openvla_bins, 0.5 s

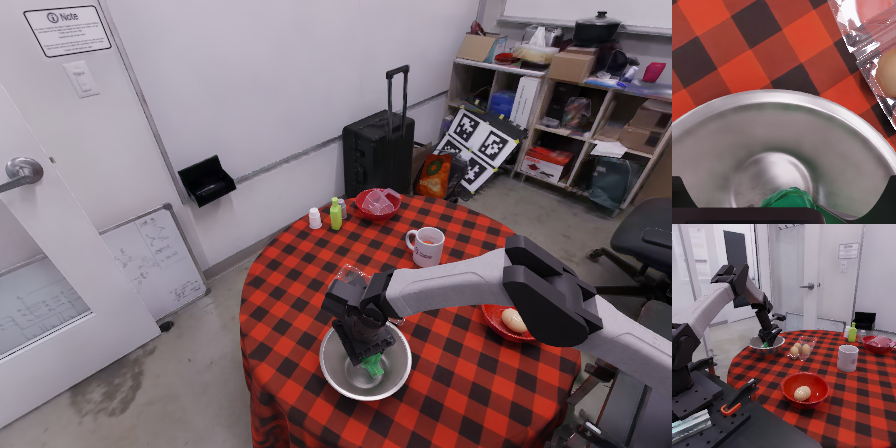R 74 302 756, -7 54 84, 88 -36 31, 52. Camera 761, -5 -78 -63

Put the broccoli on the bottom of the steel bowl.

129 135 133 128 127 128 225
